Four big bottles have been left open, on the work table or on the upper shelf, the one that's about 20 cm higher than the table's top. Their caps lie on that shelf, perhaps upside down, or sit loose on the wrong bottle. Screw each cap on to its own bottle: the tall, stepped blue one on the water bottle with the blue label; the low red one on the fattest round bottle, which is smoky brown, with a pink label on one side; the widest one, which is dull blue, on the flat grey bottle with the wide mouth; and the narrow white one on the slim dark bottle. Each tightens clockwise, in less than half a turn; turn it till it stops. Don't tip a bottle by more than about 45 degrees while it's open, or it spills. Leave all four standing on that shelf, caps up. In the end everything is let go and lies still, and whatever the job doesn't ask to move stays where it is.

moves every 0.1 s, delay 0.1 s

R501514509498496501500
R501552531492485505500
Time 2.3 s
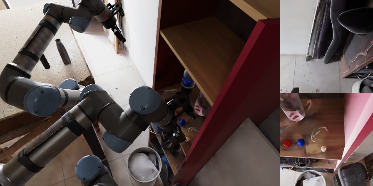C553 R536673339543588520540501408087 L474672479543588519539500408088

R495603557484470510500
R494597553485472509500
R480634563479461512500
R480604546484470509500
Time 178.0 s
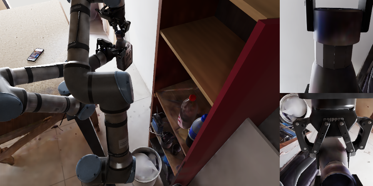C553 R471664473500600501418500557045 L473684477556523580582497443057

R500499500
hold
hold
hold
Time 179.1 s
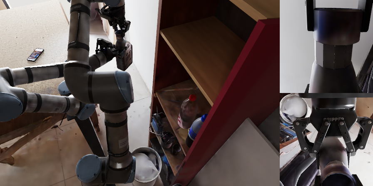C553 R471664474500600500418500557045 L473684477556523580582497443057

R500500500
hold
hold
hold
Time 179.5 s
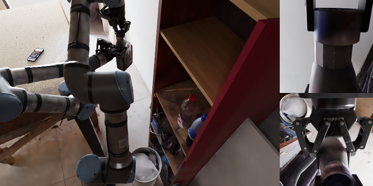C553 R471664473500600500418500557045 L473684477556523580582497443057

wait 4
R500503500
R500504500
R500505500
R500506500
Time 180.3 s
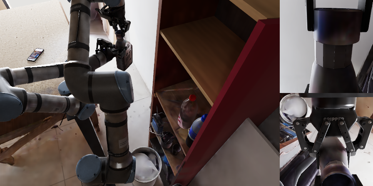C553 R471663474500600500418500557045 L473684477556523580582497443057

R500500500
hold
hold
hold
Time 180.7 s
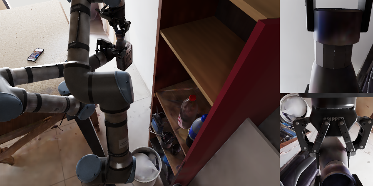C553 R471663474500600500418500557045 L473684477556522580582497443057

hold
hold
hold
R499496501
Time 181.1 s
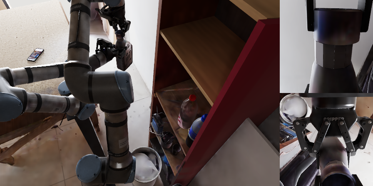C553 R471663474500600500418500557045 L473684477556522580582497443057

R498492501
R498492501
R498493501 L500502500
R498496501 L501502500
R499498501 L501502500
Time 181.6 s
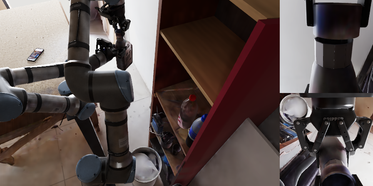C553 R471662474500600500418500557044 L473683477556522580582497443057

L501502500
hold
hold
hold
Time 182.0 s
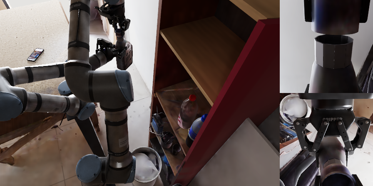C553 R471661474500600500418500557044 L473684477556522580582497443057

hold
R500503500
R500505500
R501507501
R501508500
R501507499
R501507499
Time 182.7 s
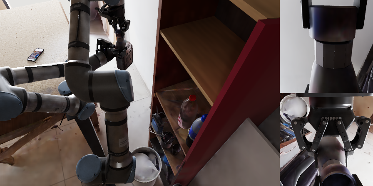C553 R471663474500600500418500557044 L473684477556522580582497443057

R501506499
R501507499
R500500500
R500500500
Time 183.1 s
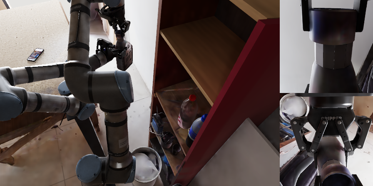C553 R471664474500600501418500557045 L473685477556523580582497443057

L500498500
hold
hold
hold
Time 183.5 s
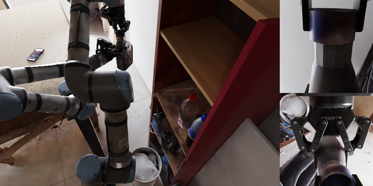C553 R471664474500600500418500557044 L473684477556522580582497443057

hold
R500503500
R500504500
R500505500
R500506499
R500506499
R500500500
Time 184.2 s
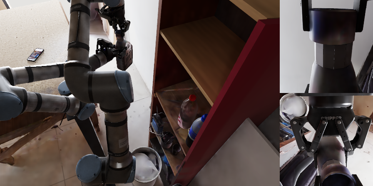C553 R471664475500600501418500557044 L473684477556523580582497443057

hold
hold
hold
hold
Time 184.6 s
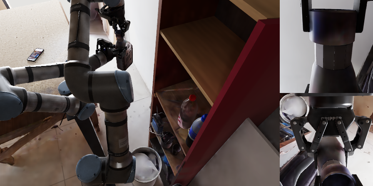C553 R471664475500600500418500557044 L473684477556522580582497443056

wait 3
R500503500
R500504499
R500505499
R500505499
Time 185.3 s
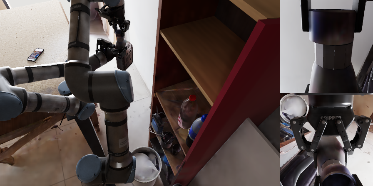C553 R471664475500600500418500557044 L473684477556522580582497443056

R500500500
hold
hold
hold
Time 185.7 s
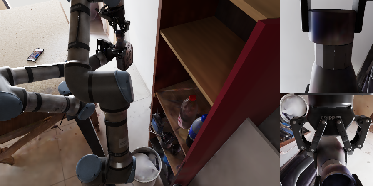C553 R471664475500600500418500557044 L473684477556522580582497443056

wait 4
R500502500
R500503499
R500504499
R500505499
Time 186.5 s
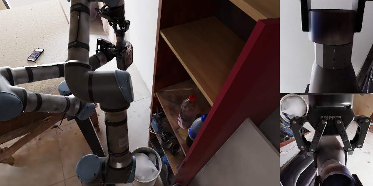C553 R471664475500600500418500557044 L473684477556522580582497443056

R500505498
R500500500
hold
hold
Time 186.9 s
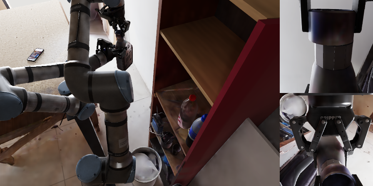C553 R471664475500600500418500557044 L473684477556523580582497443056

hold
hold
hold
hold
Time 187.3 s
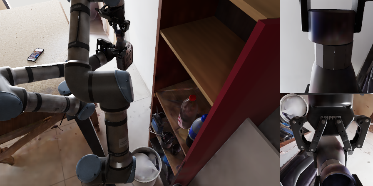C553 R471664475500600500418500557044 L473684477556522580582497443056

hold
R500503500
R500504500
R500505499
R500505499
R500500500
hold
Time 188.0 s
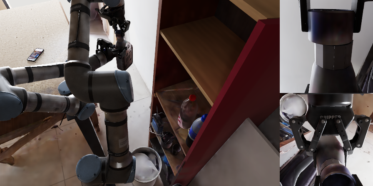C553 R471664475500600501418500557044 L473684477556523580582497443056

hold
hold
hold
hold
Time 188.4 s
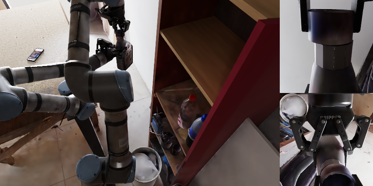C553 R471664475500600500418500557044 L473684477556522580582497443056

hold
R500489500
R500478500
R500467500
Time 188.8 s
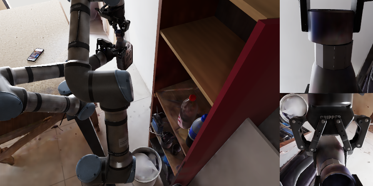C553 R471663475500600500418500557044 L473684477556522580582497443056

R500460500
R500468499
R500478499
R500488499
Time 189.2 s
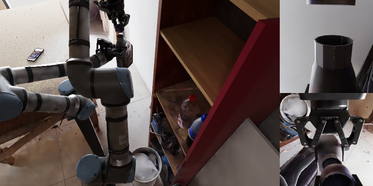C553 R471654475500600500418500557044 L473684477556522580582497443056

R500494499
R500497500
hold
hold
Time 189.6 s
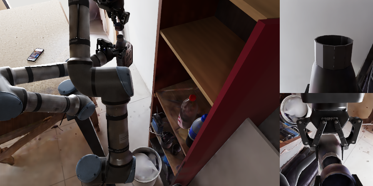C553 R471652475500600500418500557044 L473684477556522580582497443056

hold
hold
hold
R502501499
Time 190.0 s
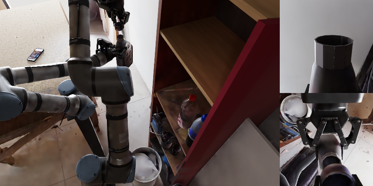C553 R471653475500600500418500557044 L473684477556522580582497443056

R505502497501502500490
R510504495501504500490
R518505490501506500490
R525508485501509500490
R531513480500511500490
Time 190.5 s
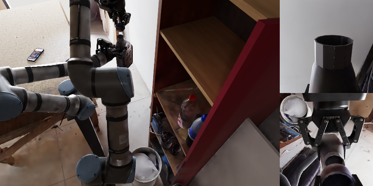C553 R474654473500600500420500561044 L473684477556522580582497443056

R537517474500514500490
R542522467500516500490
R546528460500518500490
R549534452500519500490
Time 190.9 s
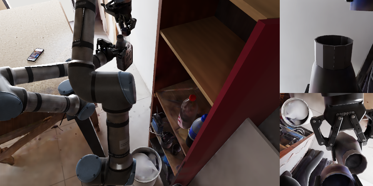C553 R484660467500600500429500570044 L473684477556522580582497443056

R551540444500521500490
R551547436500522500490
R549553429500523500490
R546559422500523500490
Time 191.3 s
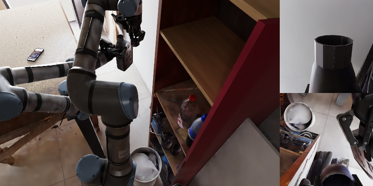C553 R495669455500600500440500580044 L473684477556522580582497443056

R543564415500524500490
R538568410500524500490
R533572406500524500490
R528574404501523500490
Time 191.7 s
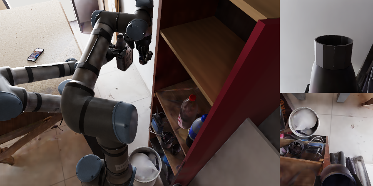C553 R505684435500600500457500590044 L473684477556522580582497443056

R522575403501522500490
R517575404500521500490
R511573407500520500490
R507570412500519500490
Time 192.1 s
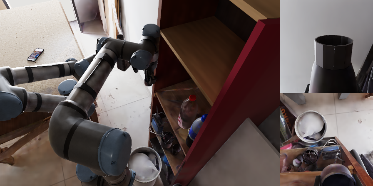C553 R511704410500600500476500597044 L473684477556522580582497443056

R503565419500517500490
R500559427500515500490
R498550438500513500490
R497541450500511500490
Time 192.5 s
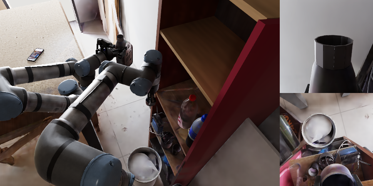C553 R512717394499600500488500599044 L473684477556522580582497443056

R498529463500508499490
R498519476500505499490
R499511486
R500506492
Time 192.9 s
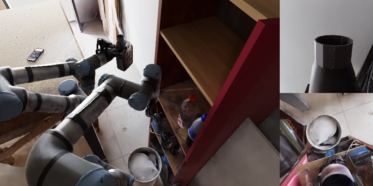C553 R511724385500600500494500600044 L473684477556522580582497443056

R500503496
R500501497
hold
hold
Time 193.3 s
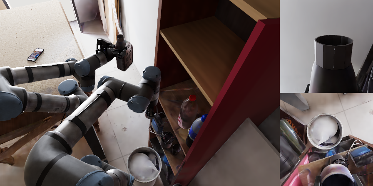C553 R511724384500600500494500600044 L473684477556522580582497443056

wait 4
R504501506
R515505518
R531511536
R549521554
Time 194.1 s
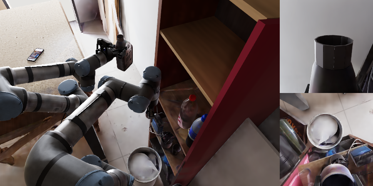C553 R513725386500600500495500600044 L473684477556522580582497443056

R566534568
R577546574
R581556573
R575558564
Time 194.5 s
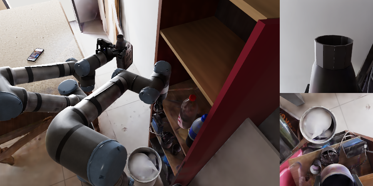C553 R528733403500600500495500600044 L473684477556522580582497443056

R560550548
R541536532
R525523518
R513513510
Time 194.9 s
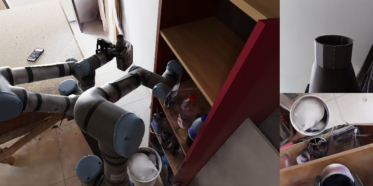C553 R542744414500600500495500600044 L473684477556522580582497443056

R506506505
R503503503
R501502502
hold
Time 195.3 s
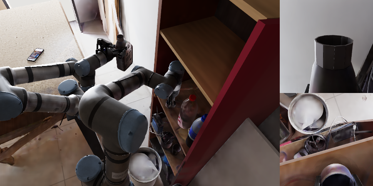C553 R543745415500600500495500600044 L473684477556522580582497443056

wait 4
R500500500
R500501500
R500502500
R500502500
R500503499
R500504499
R499504499
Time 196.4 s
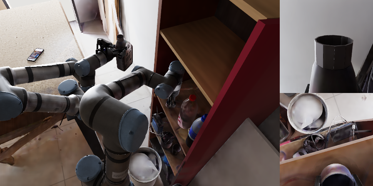C553 R544746415500600500494500600044 L473684477556522580582497443056

R499505499
R499505499
R500505499
R500505499
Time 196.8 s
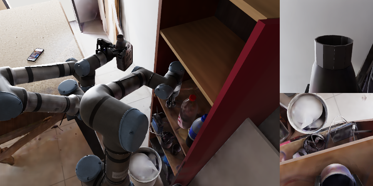C553 R544747415500600500494500600044 L473684477556522580582497443056

R500504499
R500504499
R499504499
R499505499
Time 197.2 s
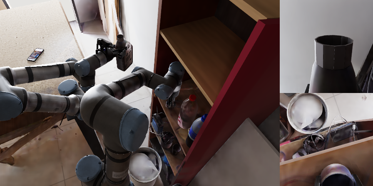C553 R544747415501600500494500600044 L473684477556522580582497443056

R500500500
hold
R500499499
R500498499
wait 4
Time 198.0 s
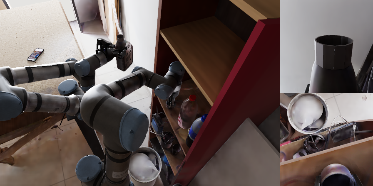C553 R544747415500600500494500600044 L473684477556522580582497443056

R500499500500500500518
R500499500501500500518
R500499500501500500518
R500499500501500500518
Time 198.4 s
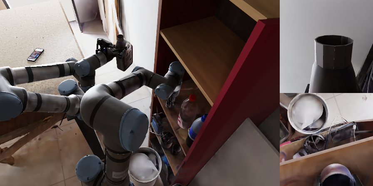C553 R544747415500600500494500600044 L473684477556522580582497443056

R500490500500500500518
R499481499
R499472499
R500465500
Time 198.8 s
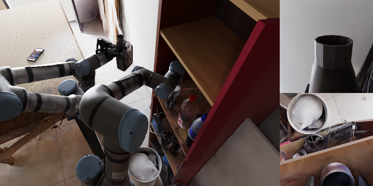C553 R543744415500600500494500600063 L473684477556522580582497443056

R500472500
R500480500
R500488500
R500494500
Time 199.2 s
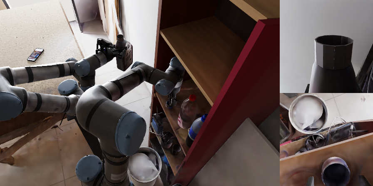C553 R543738415500600500494500600063 L473684477556522580582497443056

R500497501
hold
hold
R500503501
